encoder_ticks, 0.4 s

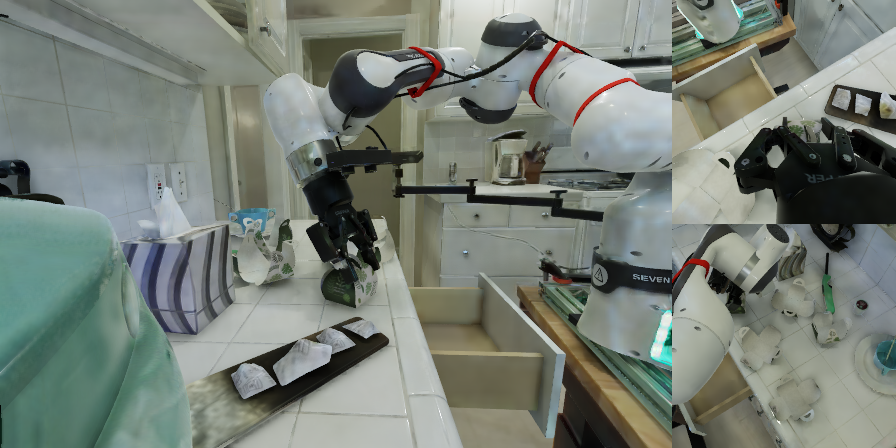R joints -76 60 84 -121 -40 99 64, 443 52 262, -41 24 -88, 51 86 0, 62. Camera 428 550 450, 11 -97 -21, -99 -11 -2
1189,2735,3008,667,1592,3169,2780,62

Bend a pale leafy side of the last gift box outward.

1053,2655,3126,440,1398,3343,2933,47
